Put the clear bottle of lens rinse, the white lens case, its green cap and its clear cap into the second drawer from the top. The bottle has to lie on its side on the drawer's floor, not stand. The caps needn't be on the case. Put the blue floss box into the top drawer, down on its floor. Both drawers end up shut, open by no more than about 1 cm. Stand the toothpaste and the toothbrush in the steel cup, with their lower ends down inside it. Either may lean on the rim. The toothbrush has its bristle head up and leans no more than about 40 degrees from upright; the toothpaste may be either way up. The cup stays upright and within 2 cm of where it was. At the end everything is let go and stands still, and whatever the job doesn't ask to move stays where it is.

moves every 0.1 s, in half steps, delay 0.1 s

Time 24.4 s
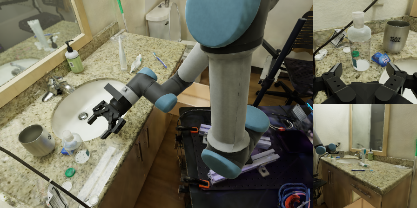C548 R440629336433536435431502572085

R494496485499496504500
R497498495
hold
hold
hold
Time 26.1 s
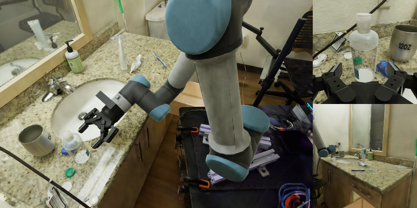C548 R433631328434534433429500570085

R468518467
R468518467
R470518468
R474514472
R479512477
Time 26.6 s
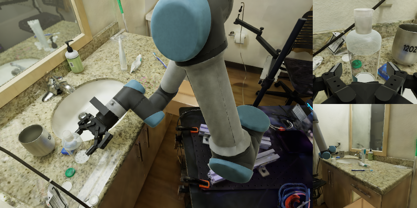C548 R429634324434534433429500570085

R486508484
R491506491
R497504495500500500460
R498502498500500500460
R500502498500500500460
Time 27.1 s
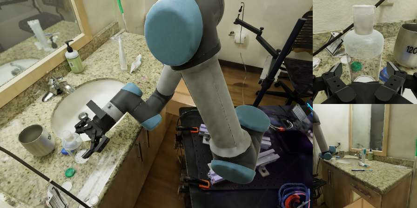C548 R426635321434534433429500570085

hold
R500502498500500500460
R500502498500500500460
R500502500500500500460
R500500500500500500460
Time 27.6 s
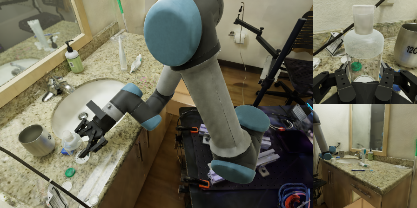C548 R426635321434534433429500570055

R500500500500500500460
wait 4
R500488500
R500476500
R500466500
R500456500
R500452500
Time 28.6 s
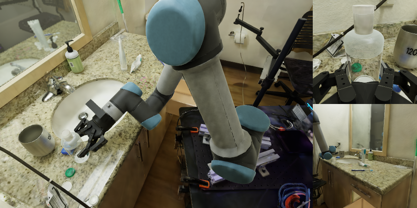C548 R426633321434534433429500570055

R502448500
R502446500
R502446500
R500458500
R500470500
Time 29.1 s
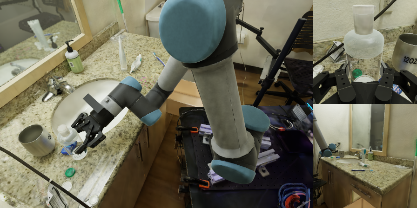C548 R426626321434534433429501570055

R500480500
R500486500
R500490500
R500492500
R500496500
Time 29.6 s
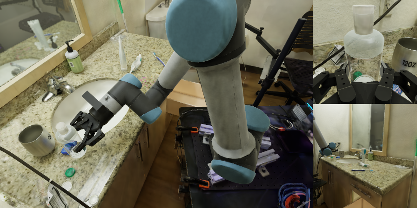C548 R426624321434534433429501570055

hold
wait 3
R501500510500502498490
R501496538497510492490
R505492581492522483490
R514486633488536472490
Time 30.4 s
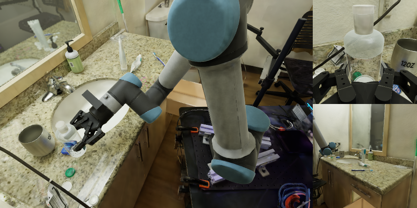C548 R426623322433534434430501571055

R529480686481552463490
R553478729474566452490
R583476764467580445490
R574482710472566456490
R603484720466574453490
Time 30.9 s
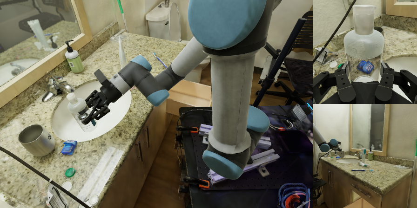C548 R431619350425542449454520586055

R635488722460582450490
R615494675467568461490
R650496684458578456490
R681500680452588455490
R650502640458570464490
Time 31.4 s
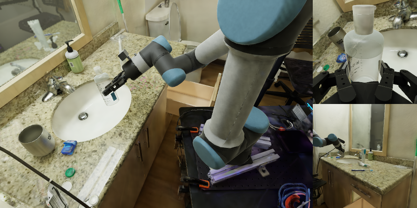C548 R448617381420553471496543590055

R679506636451580463490
R700512618445588462490
R724516605439598461490
R737522585432604462490
R732526558432602466490
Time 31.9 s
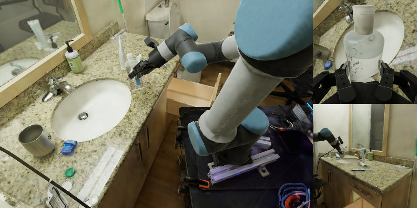C548 R476617403424564490542560568055

R714530531433598471490
R686530509438588477490
R654530495446576482490
R621526486455562488490
R585522485467544491490
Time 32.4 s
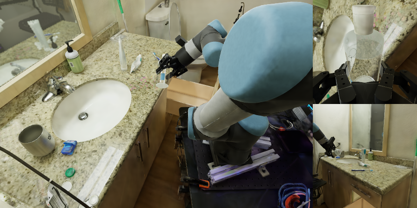C548 R505620409432573503572566522055

R554516487478528495490
R530512490486516496490
R515508492492508499490
R509506495496504499490
R505506497
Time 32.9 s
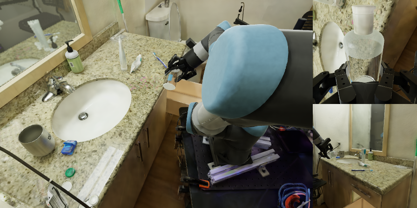C548 R515622407435576505576565499055

R503504496
R503504496
R500504498
hold
hold
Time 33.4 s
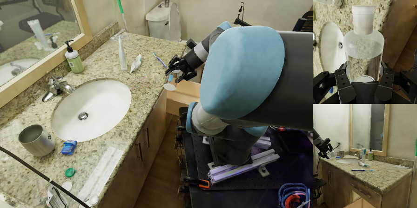C548 R515623407435576505576565498055

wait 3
R501500504
R506502513496500497490
R516504528493502493490
R530510548487504488490
R543516570484506484490
R554528592479506479490
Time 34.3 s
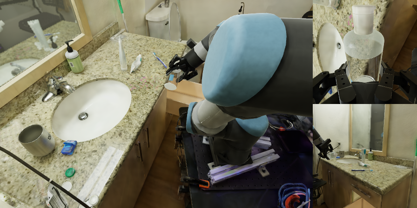C548 R517624410437578503578563496055

R565542614475508474490
R576562636472508470490
R586584653470510468490
R592610666467510463490
R597638675467510459490
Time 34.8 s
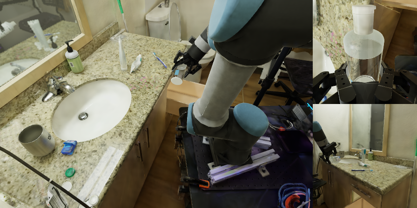C548 R527631426448585494585551485055

R601666677466510457490
R578636638474508466490
R579658634475508464490
R579682630475508464490
R583716632473508460490
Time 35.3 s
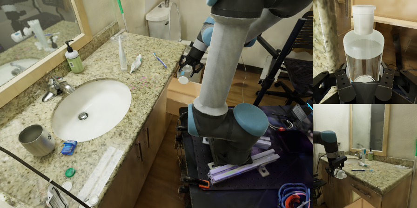C548 R540653450465592482592530474055

R567678602480508467490
R568700596481508465490
R567716586481506463490
R568742578481506461490
R553696558484504468490
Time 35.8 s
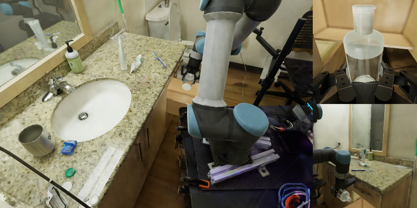C548 R551682466482594472594509468055

R552704548486504468490
R548704533486504468490
R547710525486504468490
R544708514488504470490
R539688507490504472490
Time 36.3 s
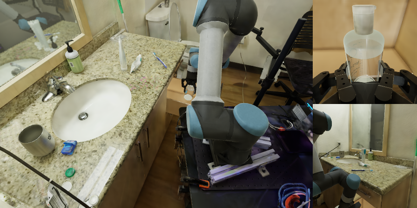C548 R558711472496594465594492467055

R532656500493504477490
R524616499494502483490
R514574498497502490490
R508542499499500494490
R504522501
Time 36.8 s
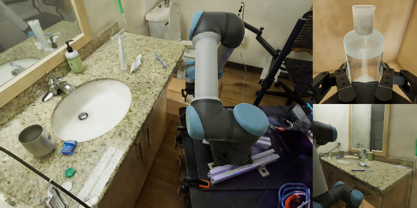C548 R563736472507592461592479466055

R502510502
R502504502
hold
hold
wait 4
R496510501
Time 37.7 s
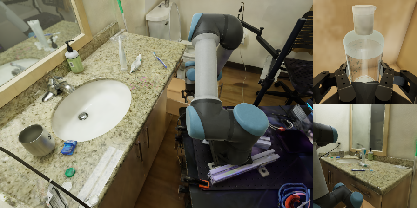C548 R564738473508592461591478466055

R492522503
R487532504
R485538506
R483542508
R481544507
R481546507
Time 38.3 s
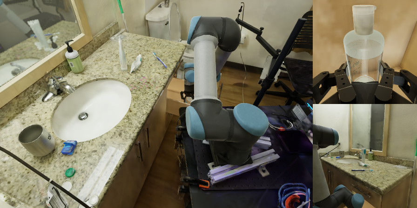C548 R562742473508592461591477466055

R481546507
R485536504
R490524503
R494514501500500500516
R496506501500500500516
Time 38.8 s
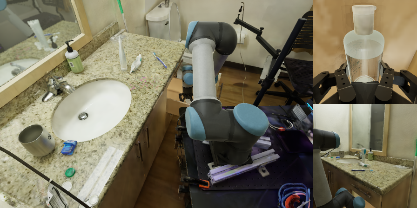C548 R560748474508592461591477466055

R498504500500500500516
R498502500500500500516
R500500500500500500516
hold
hold
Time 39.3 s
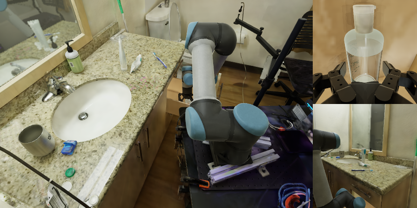C548 R560749474508592461591477466070

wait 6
R505488497
R509476495
R513466494
R515460494
R517456494
R519454495
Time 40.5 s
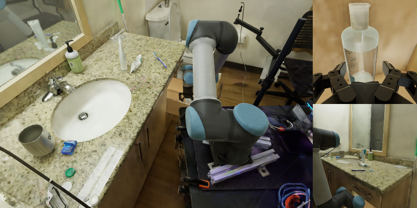C548 R561746474508592461591477466070

R519452495
R519452495
R521452493500500500460
R521452493500500500460
R521452493500500500460
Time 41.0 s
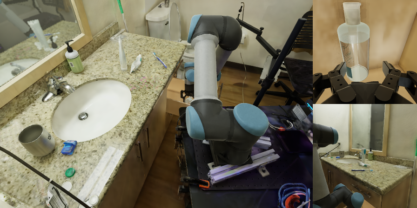C548 R563739473508592461591478466070

R517458494
R513470496500500500460
R508480497500500500475
R506488499500500500489
R504492501500500500490
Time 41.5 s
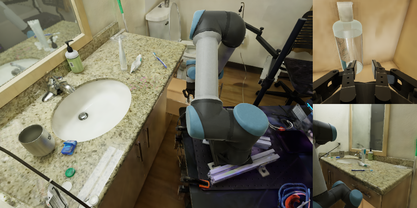C548 R565734472508592461591478466031

R504494501
R502496500
hold
hold
hold
